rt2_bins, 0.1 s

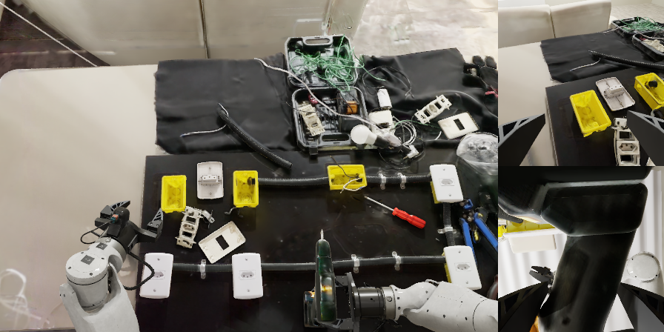R 236 -131 112, 3 99 -11, -99 4 10, 66. L 470 291 198, 79 -27 -55, -31 -95 1, 90. Camera 67 57 1244, 44 -3 -90, -5 -100 1

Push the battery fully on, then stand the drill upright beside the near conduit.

0 128 128 127 128 128 128 189 128 128 128 128 128 128 0
